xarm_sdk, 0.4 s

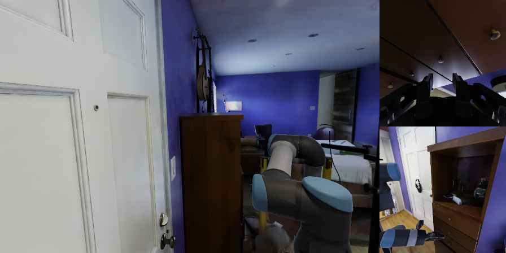R 745 286 -156, 32 87 -37, 56 14 81, 36. Camera -618 133 478, 90 43 -12, 43 -90 -3
arm.set_servo_cartesian([745.1, 285.6, -156.0, 114.6, -26.6, 148.6])
arm.set_gripper_position(357)

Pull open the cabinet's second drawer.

arm.set_servo_cartesian([747.3, 290.2, -164.1, 114.2, -26.3, 149.2])
